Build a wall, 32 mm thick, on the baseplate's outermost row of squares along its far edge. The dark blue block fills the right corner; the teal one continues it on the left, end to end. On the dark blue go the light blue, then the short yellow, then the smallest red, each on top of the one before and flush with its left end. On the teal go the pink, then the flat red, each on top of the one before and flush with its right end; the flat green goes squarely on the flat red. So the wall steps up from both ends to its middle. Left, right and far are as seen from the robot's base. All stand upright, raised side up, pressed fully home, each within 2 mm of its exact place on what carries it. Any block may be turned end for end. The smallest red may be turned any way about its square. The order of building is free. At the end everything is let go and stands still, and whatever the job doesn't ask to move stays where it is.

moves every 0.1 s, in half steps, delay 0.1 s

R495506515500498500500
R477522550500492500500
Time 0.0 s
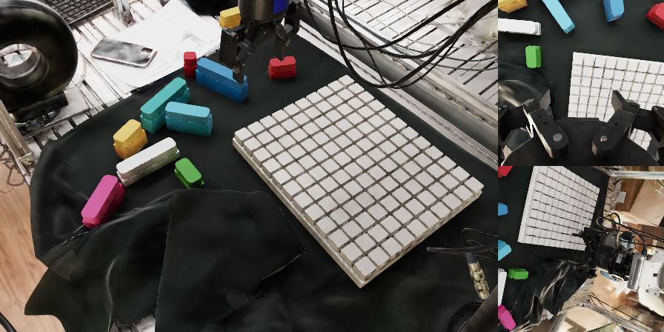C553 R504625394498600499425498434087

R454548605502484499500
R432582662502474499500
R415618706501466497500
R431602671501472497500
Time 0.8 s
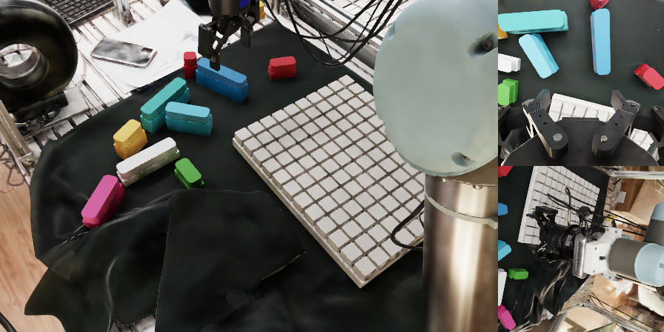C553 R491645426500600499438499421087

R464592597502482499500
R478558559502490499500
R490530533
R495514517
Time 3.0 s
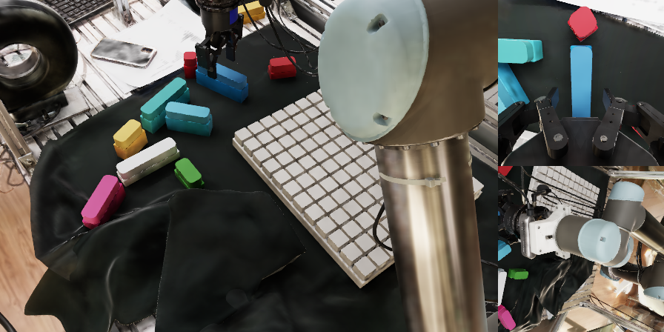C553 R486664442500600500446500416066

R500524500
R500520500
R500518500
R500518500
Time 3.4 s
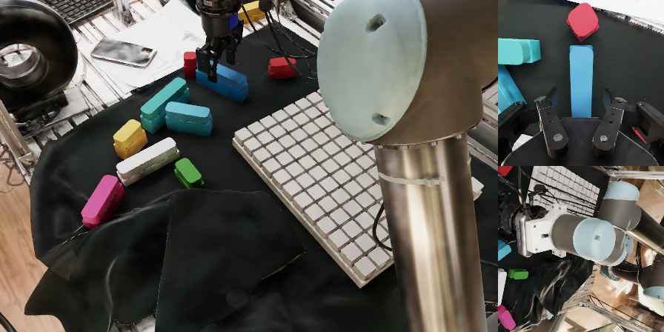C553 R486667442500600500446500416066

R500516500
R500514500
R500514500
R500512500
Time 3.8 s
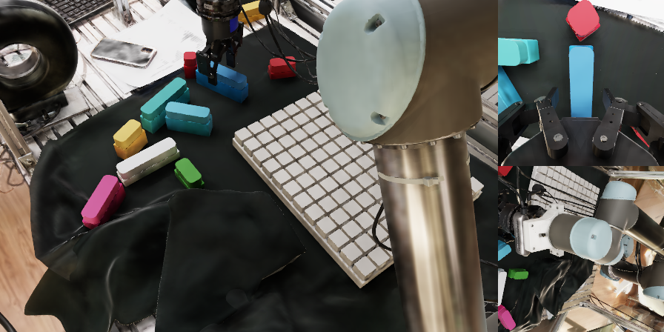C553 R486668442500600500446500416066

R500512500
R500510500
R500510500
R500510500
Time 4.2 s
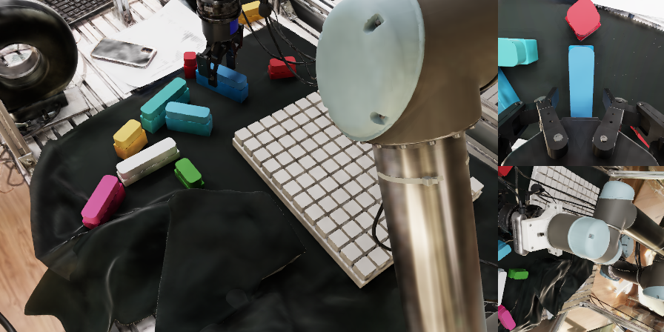C553 R486670442500600500446500416066

R500510500
R500510500
R500510500
R500510500
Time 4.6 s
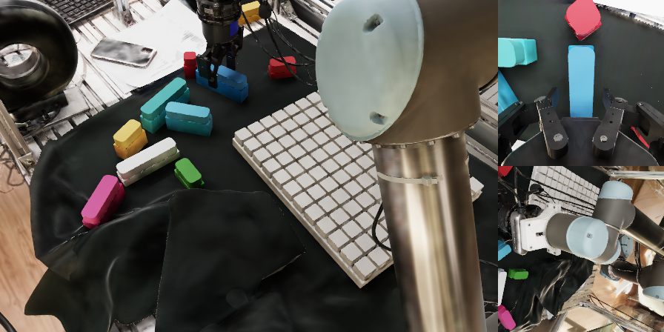C553 R486671442500600500446500416066

R500510500
R500508500
R498506501
R498504501
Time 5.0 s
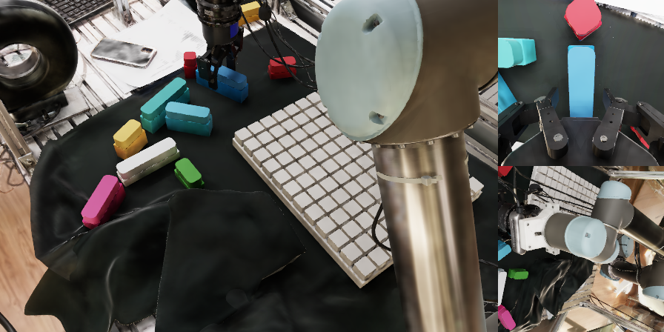C553 R486671442500600500446500416066

hold
hold
hold
R500500500500500500460
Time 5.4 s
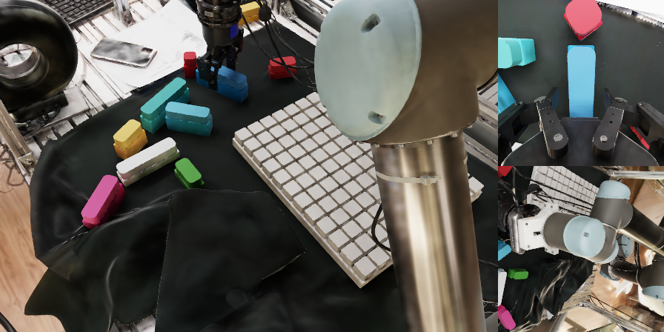C553 R486672442500600500446500416066

R500500500500500500460
R500500500500500500460
hold
R500500500500500500460
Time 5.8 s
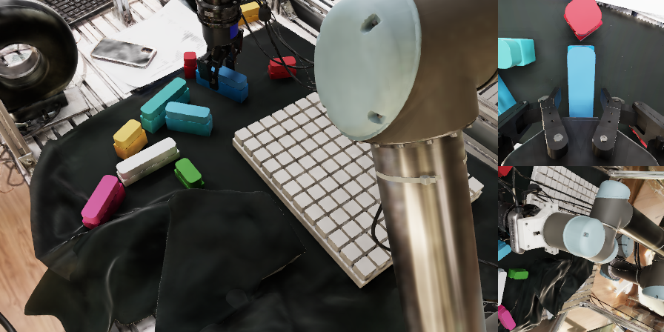C553 R486672442500600500446500416053

R500500500500500500460
R500500500500500500469
R500500500500500500469
R500488500500500500469
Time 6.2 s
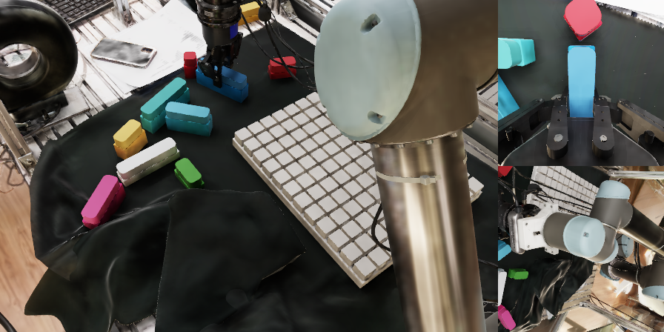C553 R486672442500600500446500416032

R500476500
R500464500
R499456498
R499448498
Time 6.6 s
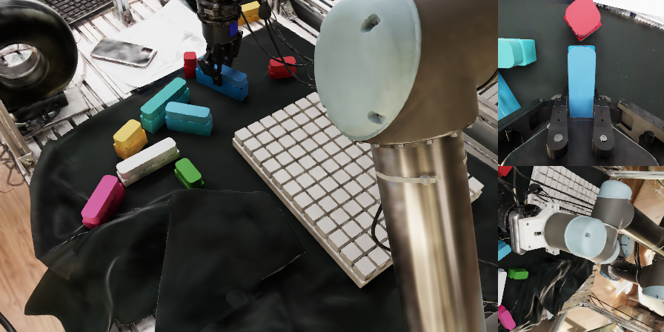C553 R486671442500600500446500416032

R500444500
R500454500
R500454500
R500454500
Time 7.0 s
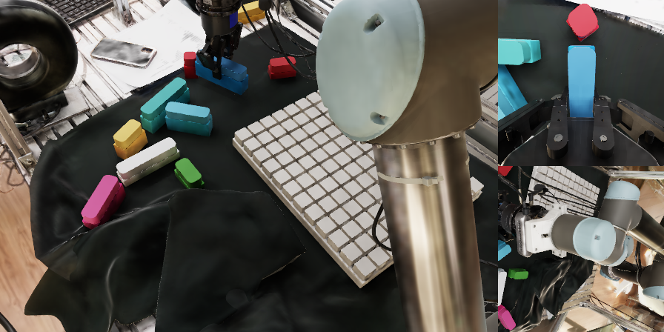C553 R486665442500600500446500416032

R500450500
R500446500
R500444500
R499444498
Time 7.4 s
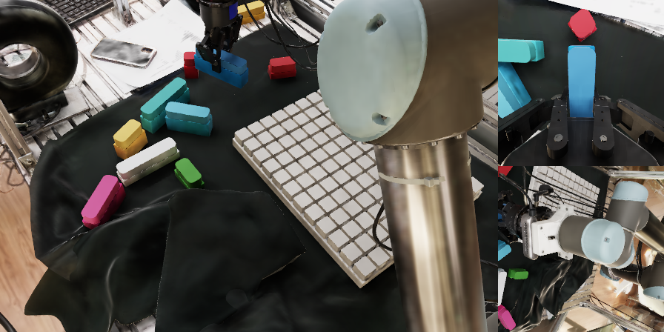C553 R486660442500600500446500416032

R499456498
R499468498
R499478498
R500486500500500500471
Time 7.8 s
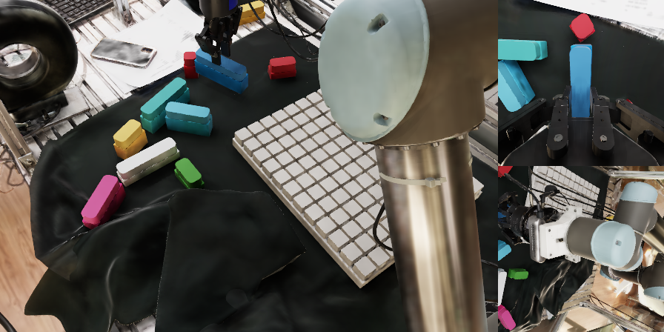C553 R486656442500600500446500416027

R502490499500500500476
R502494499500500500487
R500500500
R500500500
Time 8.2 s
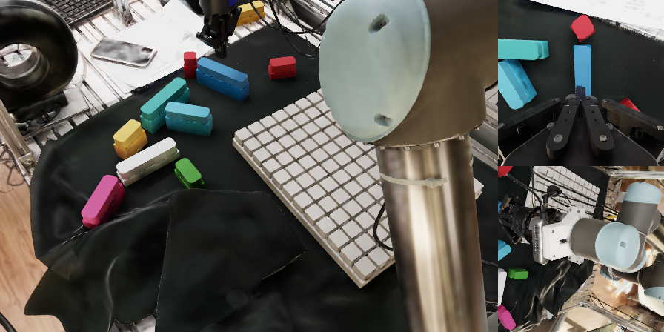C553 R486654442500600500446500416001

hold
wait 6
R500502500500500500540
R500502500500500500540
R500500500500500500540
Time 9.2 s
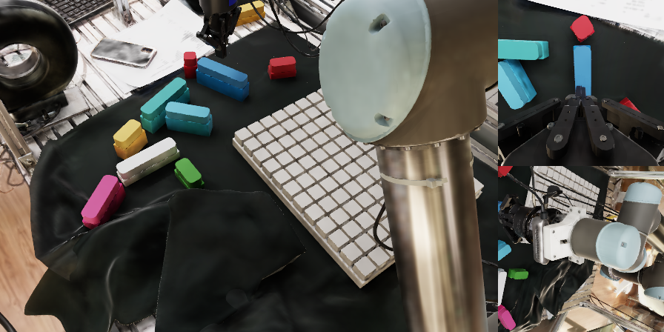C553 R486654442500600500446500416001

R500500500500500500540
R500500500500500500540
R500500500500500500540
R502512499500500500532
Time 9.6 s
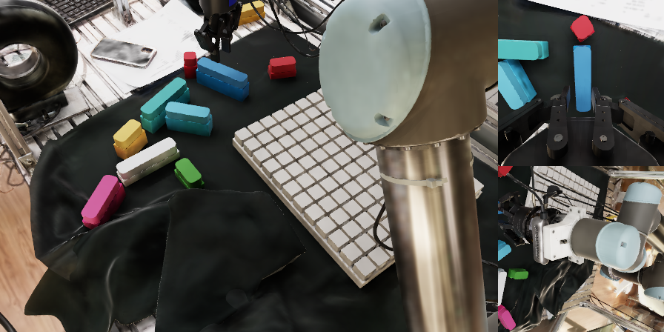C553 R486654442500600500446500416038

R503522501500498500526
R503534503500498500523
R504540505500496500514
R504544505
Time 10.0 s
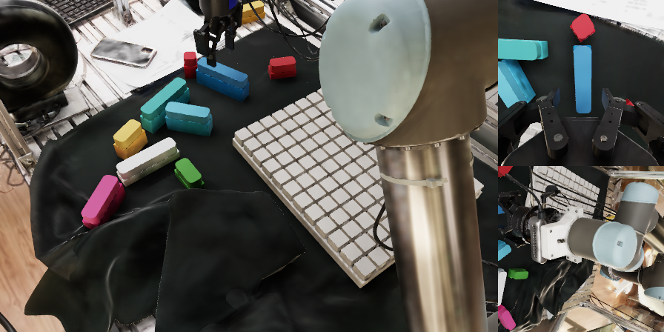C553 R486656442500600500446500416065

R504538505
R503538503
R503536501
R501536502
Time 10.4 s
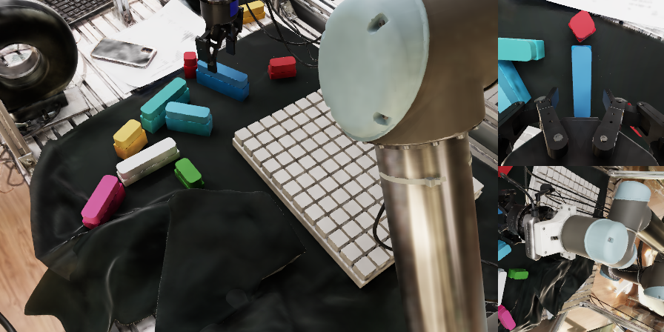C553 R486660442500600500447500415066

R501534502
R501532502
R501530502
R503526501
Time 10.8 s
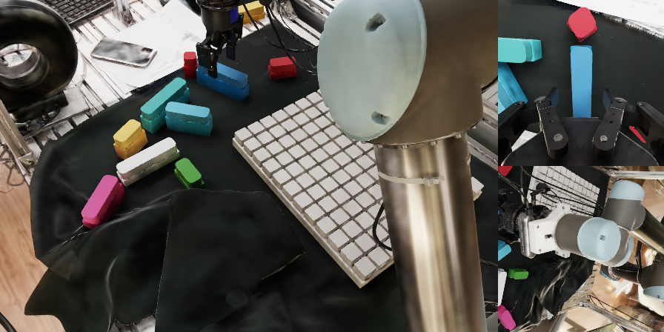C553 R486664442500600500447500415066

R502524499
R502522499
R502520499
R501520502
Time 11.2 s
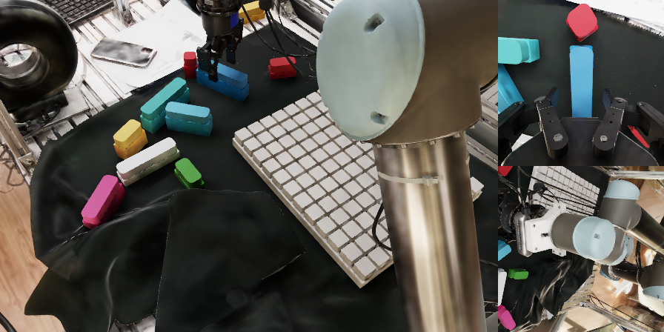C553 R486667442500600500447500415066

R501518502
R501516502
R501514502
R502514499
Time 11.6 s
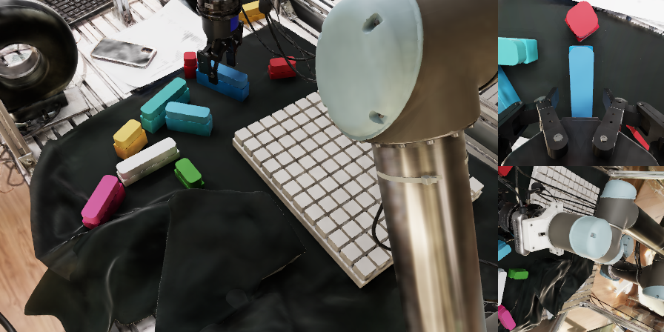C553 R486668442500600500447500415066

R502512499
R502512499
R502512499
R501512502
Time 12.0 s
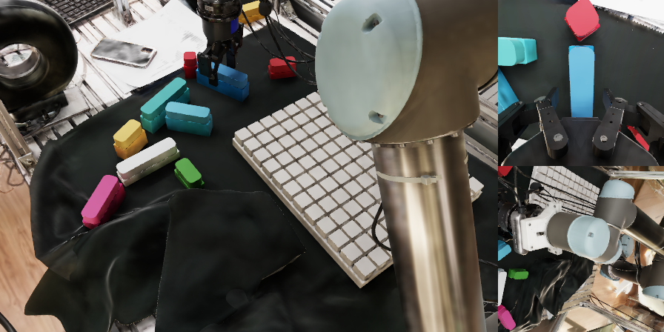C553 R486670442500600500447500415066

R501512502
R501512502
R501512502
R502512499
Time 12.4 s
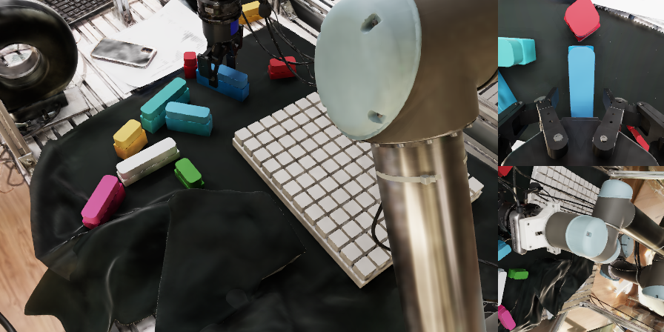C553 R486671442500600500447500415066

R502512499
R502510499
R500508500
R501504502
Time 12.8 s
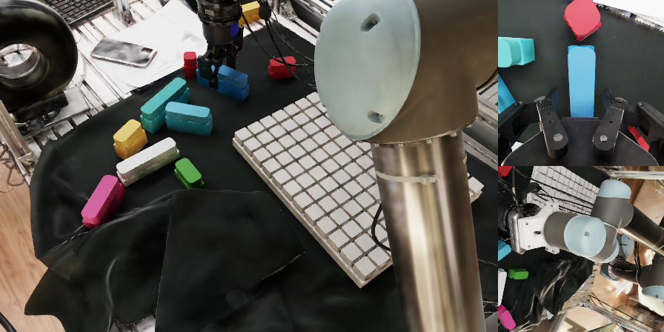C553 R486672442500600500447500415066

R501504502
hold
hold
hold
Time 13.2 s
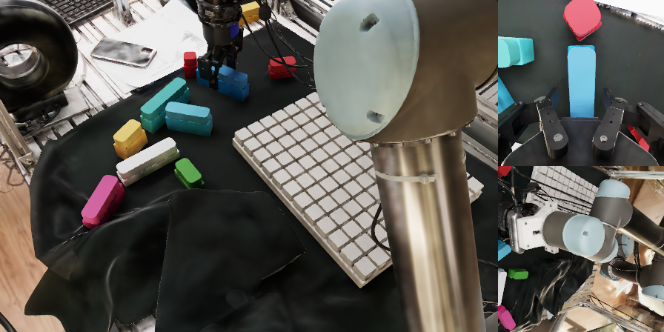C553 R486672442500600500447500415066

R501498502500500500460
R500498500500500500460
R500498500500500500460
hold
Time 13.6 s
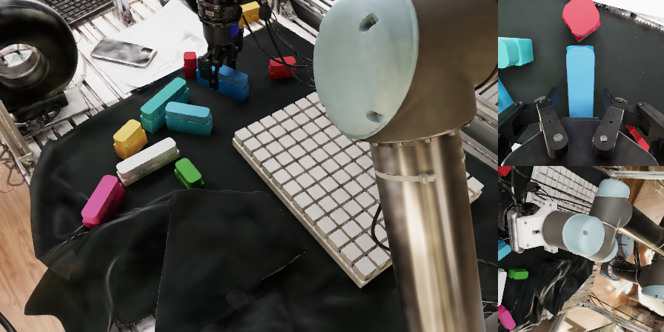C553 R486672442500600500447500415063

R499500498500500500460
R499500498500500500460
R499500498500500500469
R499500498500500500469
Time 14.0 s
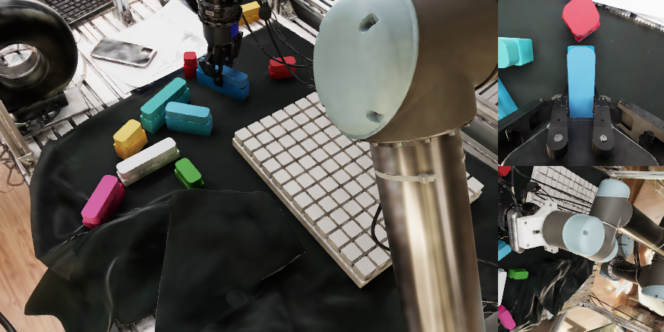C553 R486672442500600500447500415032

R499488498500500500469
R500476500
R500464500
R500454500
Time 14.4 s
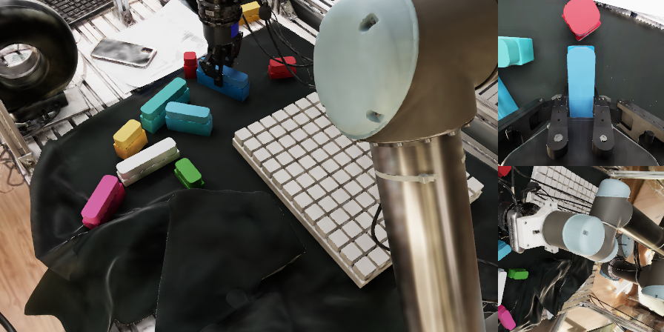C553 R486672442500600499447500415032

R499446503
R498452501
R499450503
R499450503
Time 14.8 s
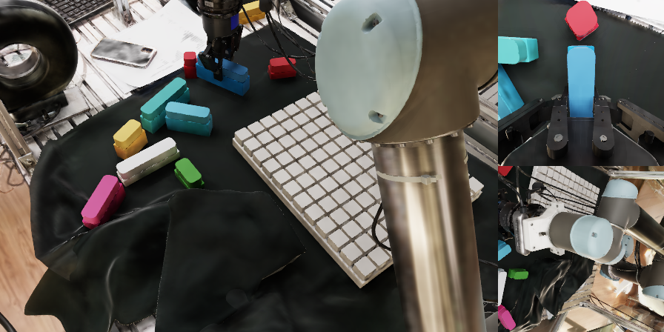C553 R486667442500600499447500415032

R498448501
R500446500
R500444500
R500448500
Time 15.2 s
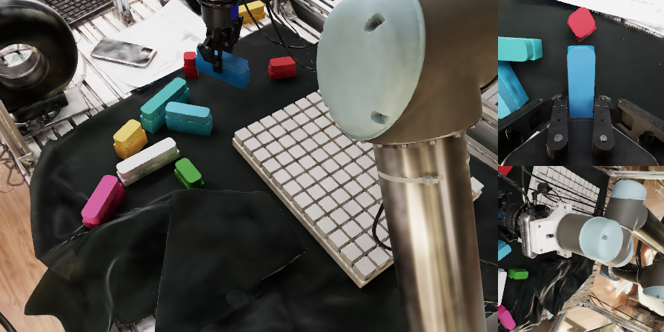C553 R486661442500600499447500415032

R499460503
R499472503
R499482503
R499488503
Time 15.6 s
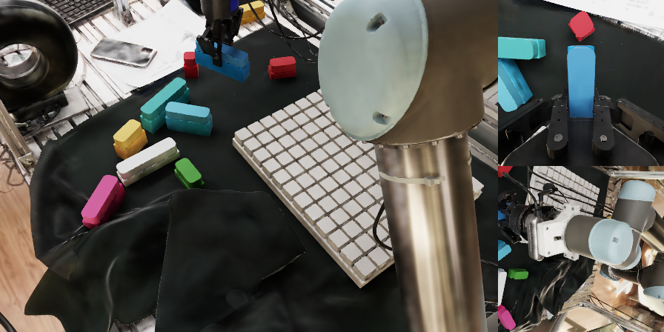C553 R486657442500600499447500415032

R498492501
R500494500
R500496500
hold
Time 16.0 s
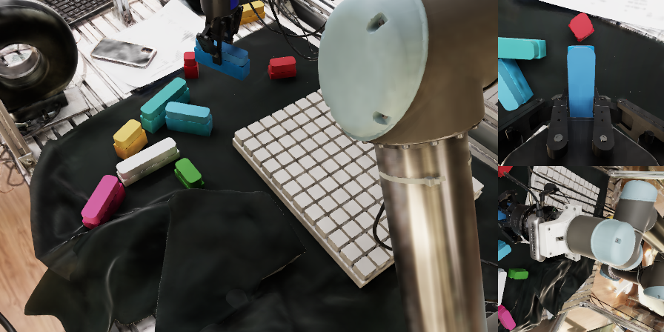C553 R486656442500600500447500415032

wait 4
R503502501
R509502501500508500490
R520500502500518500490
R535498503500530500490
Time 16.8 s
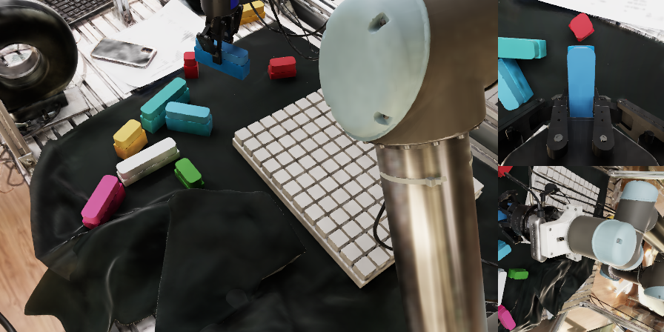C553 R487656442500600500447500415032

R550498504500544500490
R567498504500556500490
R580498504500568500490
R592498502500578500490
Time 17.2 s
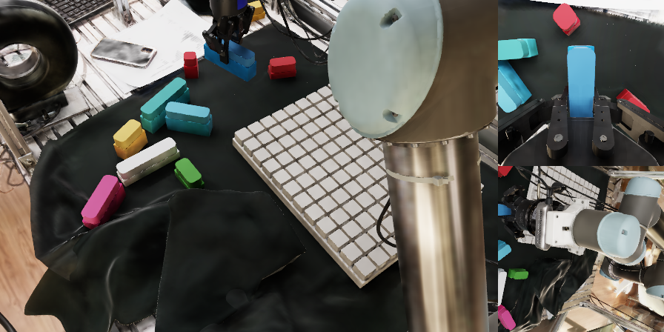C553 R492656443500600500434500425032

R601498498500588500490
R609498496500594500490
R616500491500602500490
R621502487500606500490
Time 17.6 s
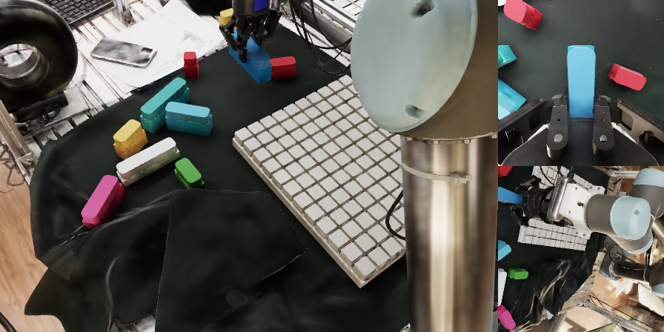C553 R503656442500600500412500452032

R623504482500610500490
R624504478500612500490
R622506474500612500490
R619506471500612500490
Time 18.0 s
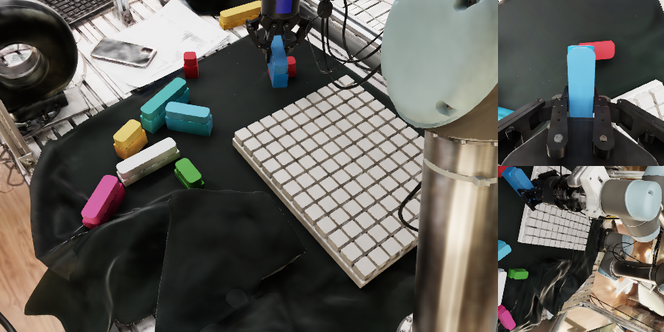C553 R518656441500600500400500495032

R614508468500608500490
R609510466500604500490
R601510467500600500490
R592510466500592500490
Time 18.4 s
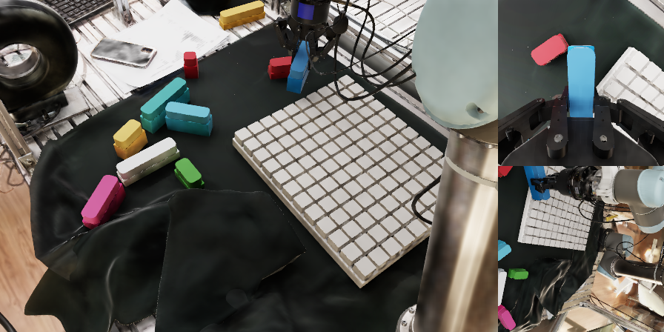C553 R532657437500600500408500539032

R584510466500584500490
R574510470500574500490
R563508474500564500490
R550508478500552500490
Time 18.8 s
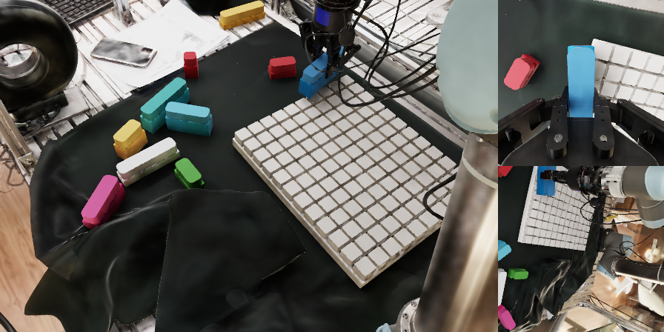C553 R542658433500600500428500569032

R535506484500538500490
R522504490500524500490
R513502495500514500490
R508500497500508500490
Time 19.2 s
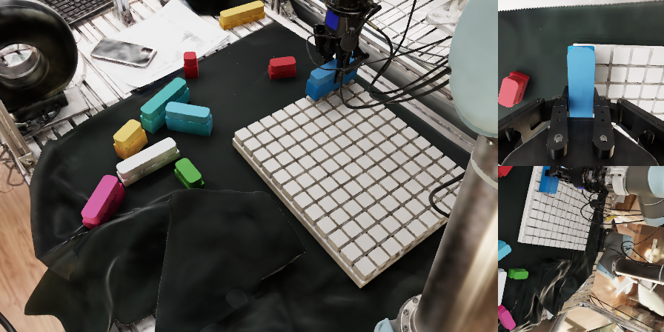C553 R546659431500600500441500581032

R504500499
hold
hold
hold
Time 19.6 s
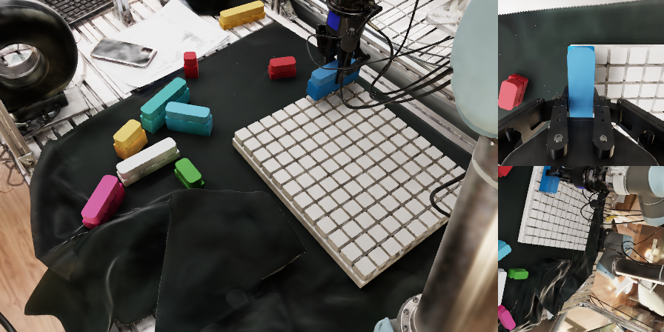C553 R547659430500600500443500582032

hold
R500508500
R498514501
R498518501
R498522501
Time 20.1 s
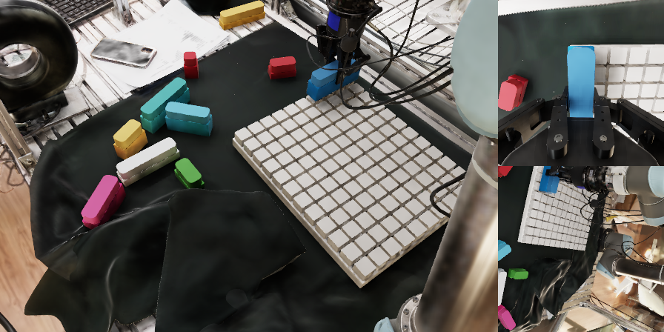C553 R547659430500600500443500582032

R497524499
R497526499
R497524499
R497522499
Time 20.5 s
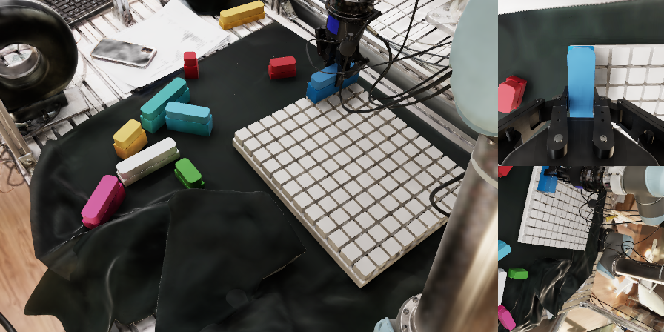C553 R547661430500600500443499582032

R497522499
R497520499
R498518501
R498516501
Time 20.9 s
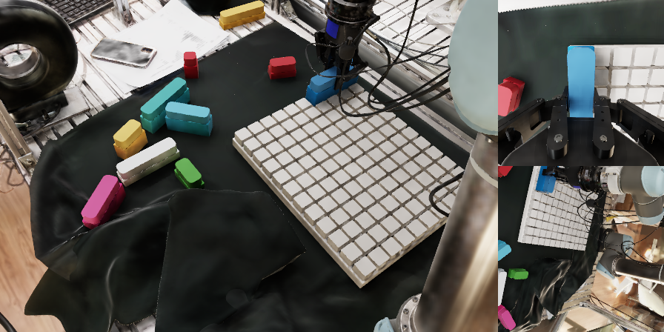C553 R547663431500600501443499582032

R499518498
R499518498
R499516498
R499516498
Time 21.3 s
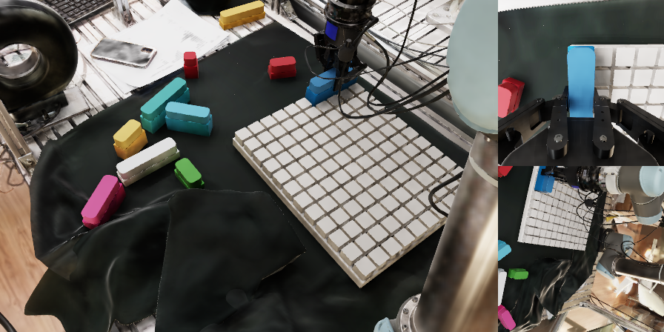C553 R547665431500600501443499582032

R499514498
R499514498
R499514498
R499514498
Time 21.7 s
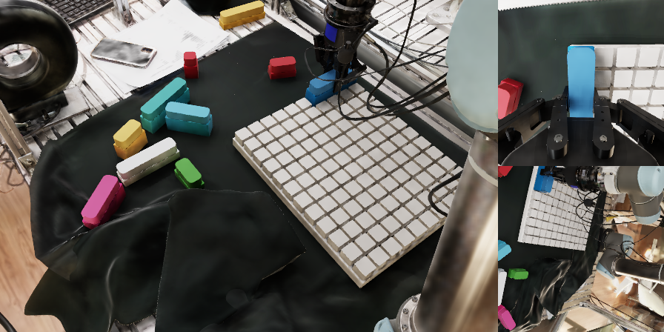C553 R547666431500600501443499582032

R499514498
R499514498
R499514498
R499512498
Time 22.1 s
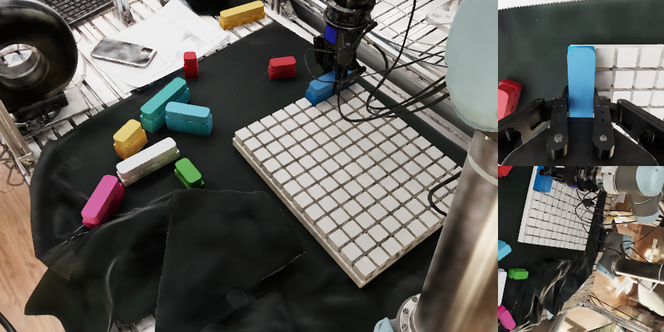C553 R547667431500600501443499582032

R499510498
R499508498
R499508498
R499506498
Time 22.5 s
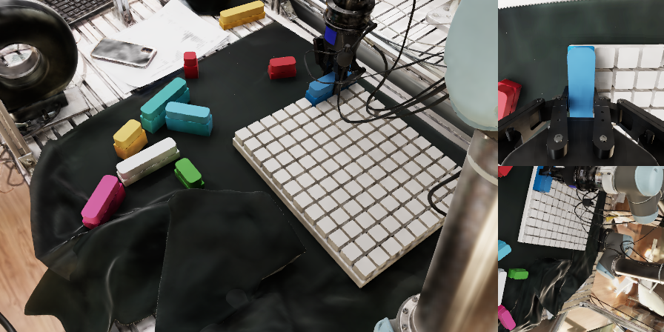C553 R547667431500600500443499582032

hold
hold
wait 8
R499502498500500500519
R499500498500500500519
